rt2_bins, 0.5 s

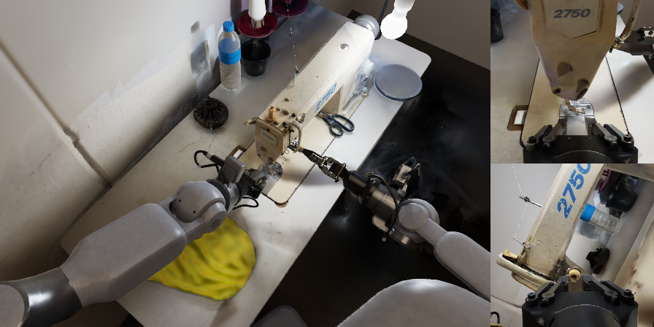R 426 -362 128, 95 31 0, 14 -43 -89, 19. L 466 -267 43, 24 -70 -67, -95 -32 -1, 26. Camera 131 13 852, 41 -28 -87, -56 -83 0

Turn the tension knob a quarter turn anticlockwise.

0 128 128 128 58 106 131 239 128 128 128 128 128 128 179
